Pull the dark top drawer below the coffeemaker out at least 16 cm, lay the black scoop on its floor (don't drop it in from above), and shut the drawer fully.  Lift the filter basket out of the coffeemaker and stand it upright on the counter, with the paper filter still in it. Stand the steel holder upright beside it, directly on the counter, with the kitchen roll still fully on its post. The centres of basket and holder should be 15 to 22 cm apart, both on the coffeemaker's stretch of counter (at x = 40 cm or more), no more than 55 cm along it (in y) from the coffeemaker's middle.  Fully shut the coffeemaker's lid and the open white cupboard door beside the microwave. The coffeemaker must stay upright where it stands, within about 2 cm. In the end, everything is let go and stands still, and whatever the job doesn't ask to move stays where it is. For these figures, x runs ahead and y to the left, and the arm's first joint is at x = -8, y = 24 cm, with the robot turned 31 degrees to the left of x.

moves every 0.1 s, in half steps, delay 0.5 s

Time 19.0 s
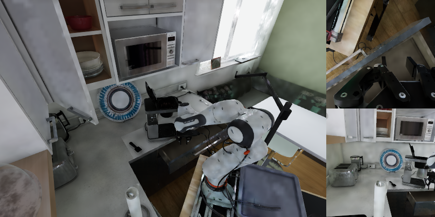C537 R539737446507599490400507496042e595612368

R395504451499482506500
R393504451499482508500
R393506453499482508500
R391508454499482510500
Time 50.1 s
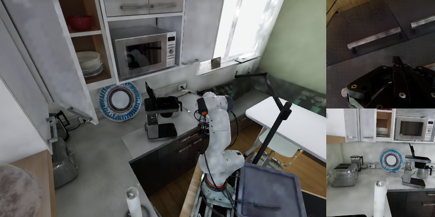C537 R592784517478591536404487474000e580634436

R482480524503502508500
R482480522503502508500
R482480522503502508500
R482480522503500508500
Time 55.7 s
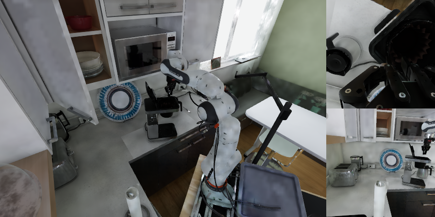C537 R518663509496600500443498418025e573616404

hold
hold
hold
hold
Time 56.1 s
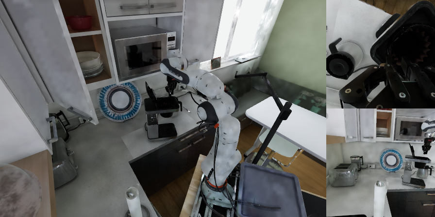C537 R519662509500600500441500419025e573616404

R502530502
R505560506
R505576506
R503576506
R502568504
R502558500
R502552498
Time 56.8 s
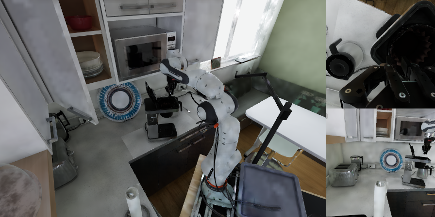C537 R520664509500600499441499419025e573616405

R502538496
R504524496504498504500
R503512494506498503500
R504506496506498503500
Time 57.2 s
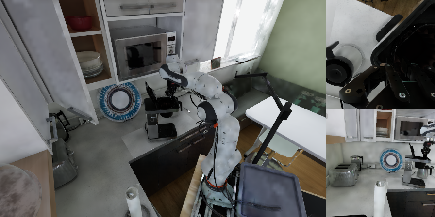C537 R520674510501600498440499420025e572616405

R503504494506498503476
R503504494504498504476
R505506491504498502479
R507508489502498500488
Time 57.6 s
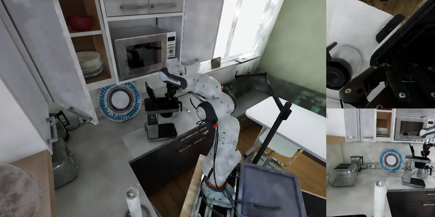C537 R520678510501600498440499420025e573616405

R505510491500498500494
R502512496500498500495
R498512498498498500495
R496510498
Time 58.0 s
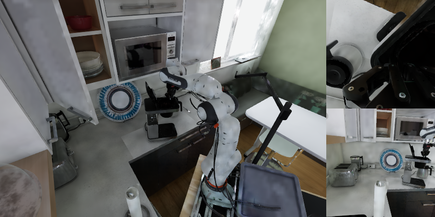C537 R520677510500600500440500420006e573616403

R496510498
R496510498
R496508498
R496480500
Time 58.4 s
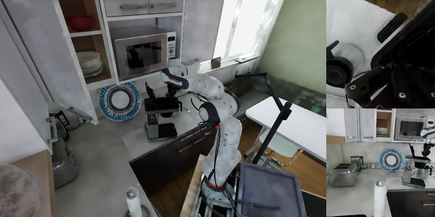C537 R521677510500600501441501419005e574615402

R498452502
R498452502
R500458502
R500470504
R502478502
R502480502
R502480502
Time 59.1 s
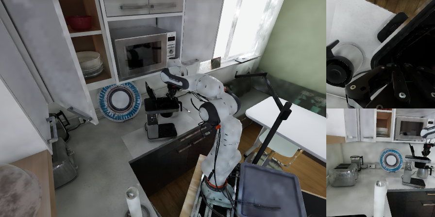C537 R520675510499600502441501419004e574615402

R499480506
R497484508
R495488509
R495492509
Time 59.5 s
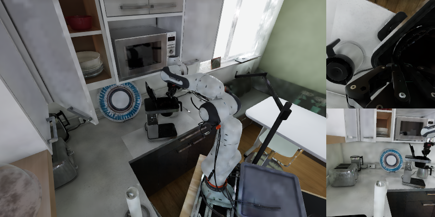C537 R521674510499600502441501419004e574615402

R495496507
R496498502
hold
hold
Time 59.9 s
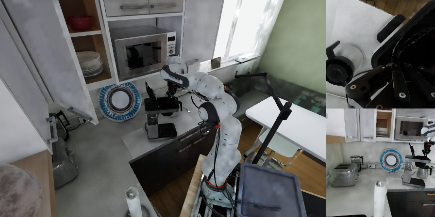C537 R521672509500600500441500419004e574615403

hold
R500450498
R500400498
R502358500
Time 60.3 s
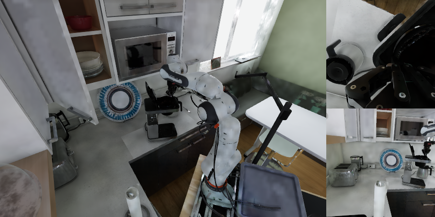C537 R521672510500600500441500419004e573616404

R502338504
R502366502
R502400502
R502448478500506500497
R506478453498512500497
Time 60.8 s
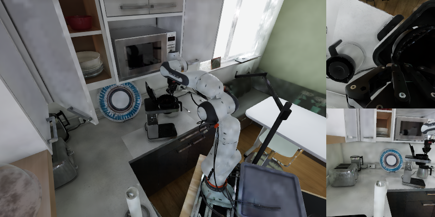C537 R521661509501600500441500419004e573616405

R508494429498516500497
R510502407500518500497
R514506388500520500497
R517510382502520500497
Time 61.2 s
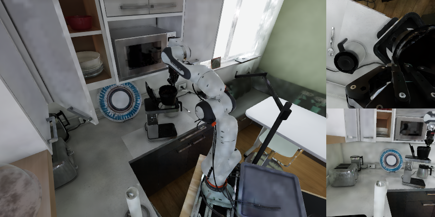C537 R523643506500600500441500419004e572617407

R517516382504520502497
R518522384506520501497
R516528388506520501497
R508536389506520501497
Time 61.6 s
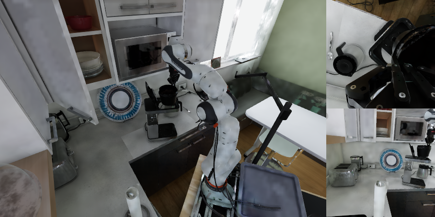C537 R524641496501600498437499423004e575615400

R500542392506522501497
R494546394508522501497
R483554399508530501497
R473562404508540501497
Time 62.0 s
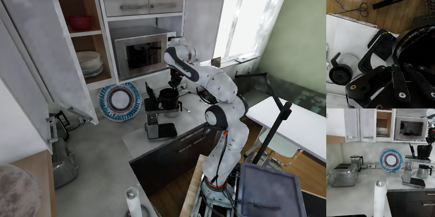C537 R526641480500600497431498427004e582612387

R473560418506540501497
R465568429506546501497
R458572436506550501497
R449578444506554501497
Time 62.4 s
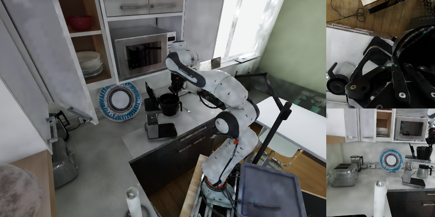C537 R525644468501600497426499433004e587611377

R445580449508554501497
R442582455508554501497
R442582459508554501497
R442582461506554501497
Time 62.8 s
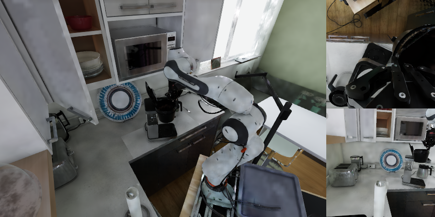C537 R519652456501600497413499451004e590611369

R444580463506554501497
R445580465506554501497
R443582467506554501497
R441582471506554501497
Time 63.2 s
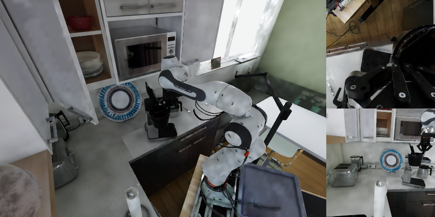C537 R510660450501600497405500470004e590612367

R441584473506554501497
R442584477504554500497
R440584479504556500497
R438584483504556500497
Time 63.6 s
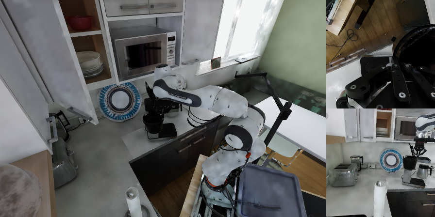C537 R501669444501600498400500492004e588612366

R436586486504558500497
R437586492504550502497
R435588496504544502497
R438586500504538500497
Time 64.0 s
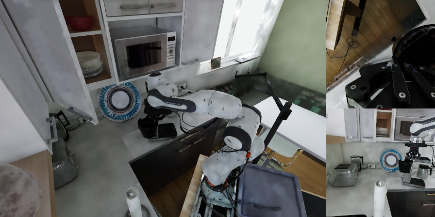C537 R491679440500600498401501516004e585612367

R436586506504534500497
R435584514504532500497
R434582522506530497497
R432578528506528497497
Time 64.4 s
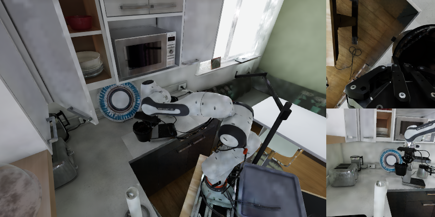C537 R481689437500600498407501538004e580612371

R428578531506528497497
R428576529506526499497
R432582526506524499497
R438588522504520500497
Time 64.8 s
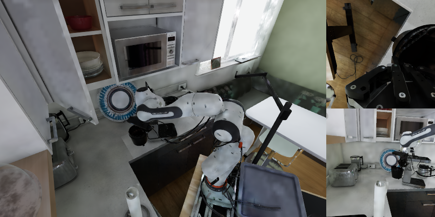C537 R470702437499600497415501552004e573612380

R443588517504518500497
R459586508504512500497
R472576501506508499497
R482566498506506501497
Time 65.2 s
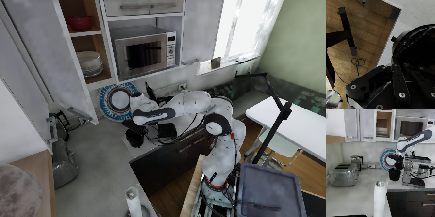C537 R462711441500600498420501560004e567614390

R490552497506504501497
R494544497506504501497
R500538496508502501497
R502534496508502501497
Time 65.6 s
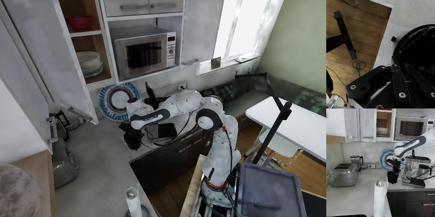C537 R456723443501600497424502565004e561618399

R503526494508502501497
R505524493508502499497
R505524493508502499497
R507530493508502499497
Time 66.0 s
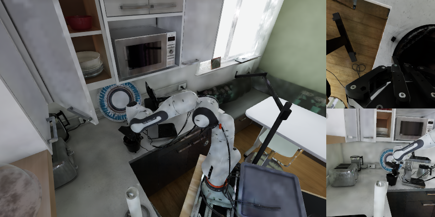C537 R455730443500600496425503566004e558620403

R507532493508504499497
R507532493508504499497
R509530493508502499496
R511528493506502499496
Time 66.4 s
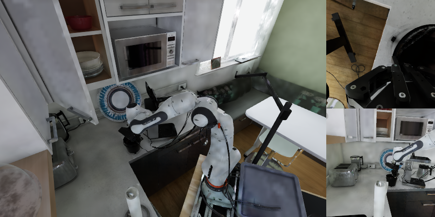C537 R454731443500600496424502565004e557620404

R511528493506502499496
R511528493506502499496
R511528491506502499496
R513524491
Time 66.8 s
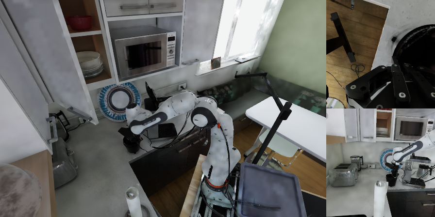C537 R454732444500600497425502566004e557621404

R515522491
R515522491
R515522491
R508510495504502498522
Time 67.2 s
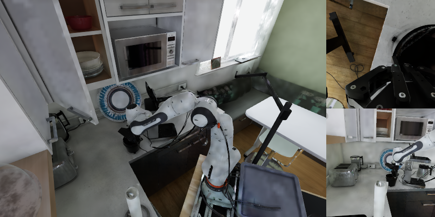C537 R453733444499600498425500566004e557621404

R500498500504502498522
R500498500504502498521
R498494500504502498512
R498466500
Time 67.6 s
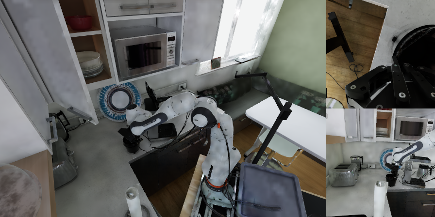C537 R453733444499600499425500566004e557621404

R500436498
R505406490512486495500
R510382479520472494500
R515384469526460494494
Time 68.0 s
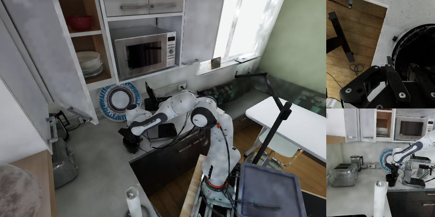C537 R453733444499600499425500566027e557621404

R521394466531454491494
R527410465533452491492
R531422467533450489500
R535428469533450489495
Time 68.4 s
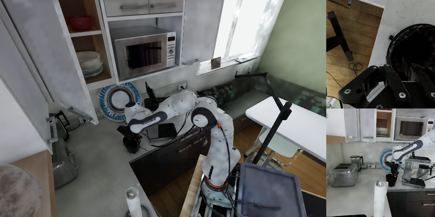C537 R451722444499600503421497561026e558619400

R538430471533450489500
R538430471535450489495
R538430471535450489500
R534432471535450491494
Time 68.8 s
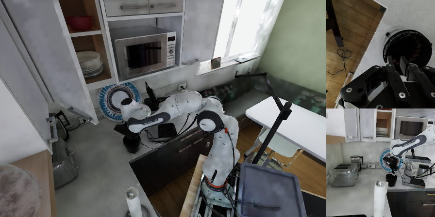C537 R450708440498599517409491541017e563616391

R532432471535450491500
R528434471535450493494
R521436470535450493500
R517438468538450495495
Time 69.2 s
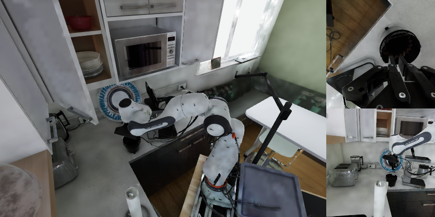C537 R451698437495595530402490517012e568613383

R515440469538450495500
R510428459540450496495
R506416451542452498500
R494398436545460504500
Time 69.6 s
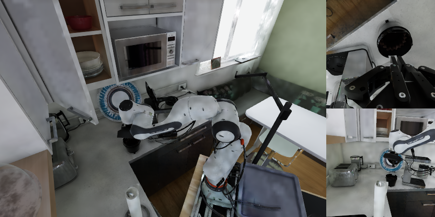C537 R452689433491591540400492495006e574612376

R483384425545470510500
R470382416543476514500
R460382411544480516500
R448384410542482518500
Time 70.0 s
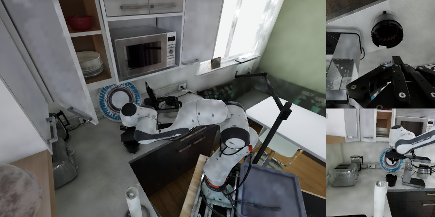C537 R450676426479583552405496469001e581612367

R440384409540484520500
R436386411538486521500
R434386414538486521500
R432386416538488519500
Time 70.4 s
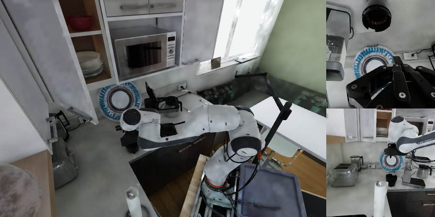C537 R445658414466569564411497455001e586613360

R430386414538488519500
R426388414538488519500
R424388414536488519500
R418406437527490514500
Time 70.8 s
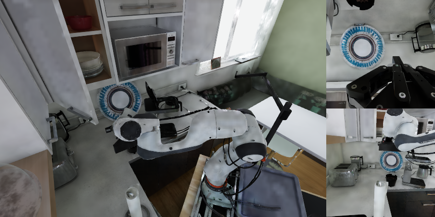C537 R436642401454554571415496448001e586614357

R414422460521492510500
R417448489510496505500
R424466509
R439476516
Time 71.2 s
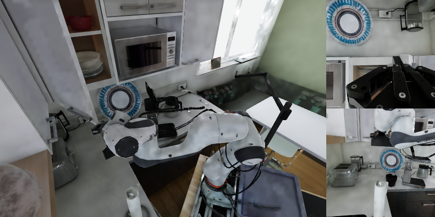C537 R425622386443531576420499440001e580615356

R455480512
R464488499
R467502487506496495500
R468508483508496495500
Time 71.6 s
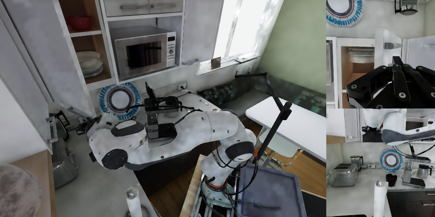C537 R414614384440525576421499439001e570615360

R469512485510498495500
R470514485511498493500
R471514487511498493500
R471516487511498493500
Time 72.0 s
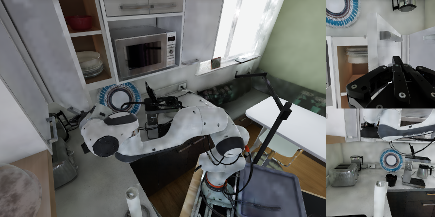C537 R410610388440526575421495439001e565615363

R475518486510498495500
R477518486510500495500
R481520486509500493500
R480520484509498493500
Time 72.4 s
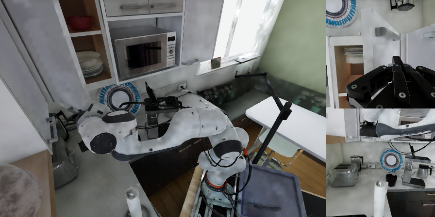C537 R408609388439526575422495438001e563616361

R482522484509498493500
R482522484507498493500
R485520487508500495500
R489514491506500497500
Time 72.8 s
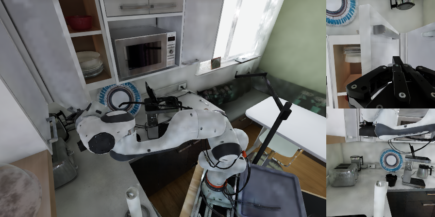C537 R407608388439525575421495438001e562617359

R493504495
hold
R500494500
R502494502
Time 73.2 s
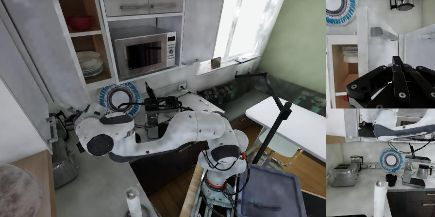C537 R406610387439525575422498438001e561618357

R502498502
hold
hold
hold
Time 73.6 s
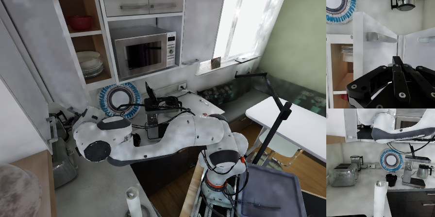C537 R405611386440523576421500438001e560619355

hold
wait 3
R502504498
R502504496
R502504496
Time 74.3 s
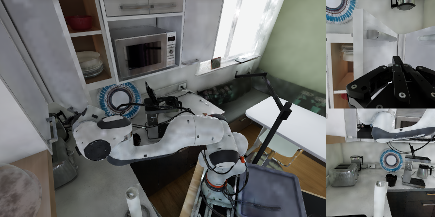C537 R405611386440523576421500438001e560619355

R500504498
R500504502
R500504504
R500502502
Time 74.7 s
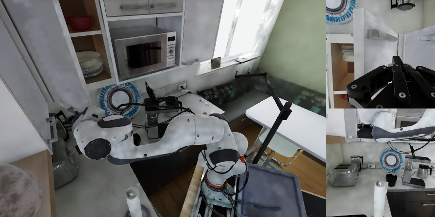C537 R405610386439524576422499438001e560619355

hold
hold
hold
R512498517
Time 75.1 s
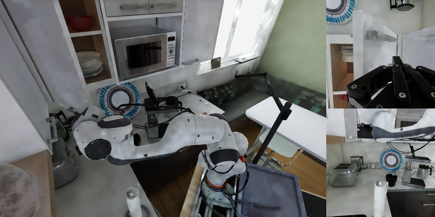C537 R405611386439524576422500438001e561619356

R521498536
R531498551
R533504559
R529510550
R521516536
R527516552496508500500
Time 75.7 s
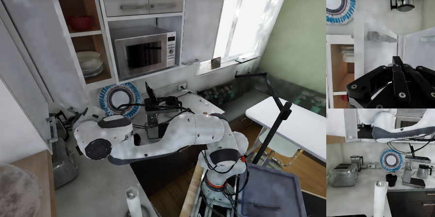C537 R406611388440524576422501438001e562618358

R536512569498514502500
R544504584500518504500
R546498592503520506500
R547494594503520508500
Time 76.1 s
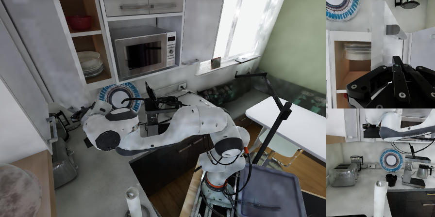C537 R410610395438523575423501436001e566615364

R548490592505522508500
R544490592505522508500
R540490593505522508500
R537490593505520508500
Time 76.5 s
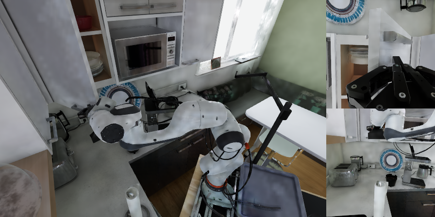C537 R414612406442525578420502440001e569614368

R531488598505520508500
R525486602507522507500
R521486603507520507500
R512488605505520508500
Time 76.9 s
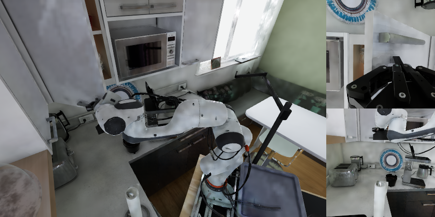C537 R418613420449524583415502447001e570613368

R506488606503522508500
R499484604503520508500
R491482603499518508500
R483482606497518510500
